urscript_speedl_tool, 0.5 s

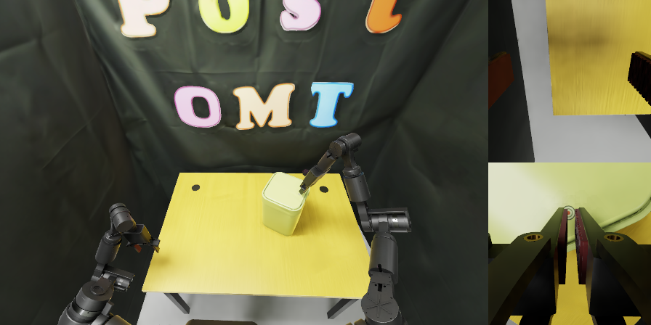R 267 884 674, -16 97 21, 80 0 59, 6. L -506 1089 469, 2 100 -2, 100 -2 -4, 86. Camera 1216, -2 71 71, 100 3 0

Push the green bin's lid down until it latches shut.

speedl(in_tool([-0.055, 0.040, -0.128, 0.01, -0.01, 0.01]), a=5) # right
rq_move(1) # right
speedl(in_tool([0.000, 0.000, 0.000, 0.00, 0.00, 0.00]), a=5) # left
rq_move(0) # left
